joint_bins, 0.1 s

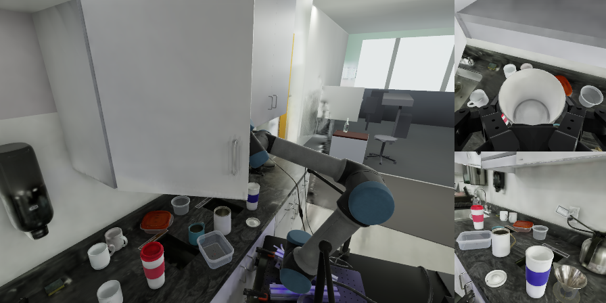R joints -168 -115 100 -126 -85 -4, 411 249 506, 73 25 -63, 32 -95 0, 69. Camera -174 846 866, 52 -78 -35, -83 -56 0

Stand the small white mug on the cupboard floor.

127 133 115 136 127 128 86
